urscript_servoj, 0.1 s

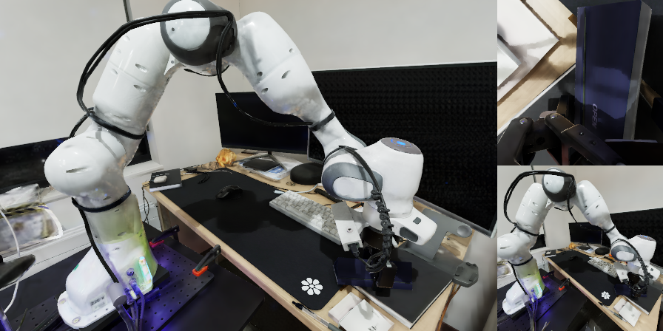R joints -45 35 -14 -111 23 144 -14, 520 333 24, -5 9 -99, -46 88 10, 82. Camera 565 -211 502, -56 75 -35, 81 59 -5
servoj([-0.7854, 0.6047, -0.2380, -1.9390, 0.3966, 2.5152, -0.2405])
rq_move(18)

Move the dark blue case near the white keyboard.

rq_move(134)
